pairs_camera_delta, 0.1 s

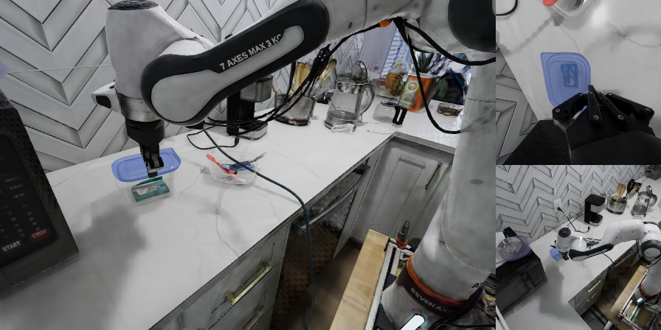R -228 18 573, -17 73 67, 50 65 -57, 1. Camera 446, 5 -85 -52

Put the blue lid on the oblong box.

position x=-2 y=+1 z=+1 rotation rx=-0.2 ry=+0.0 rz=-0.1 grip=-1
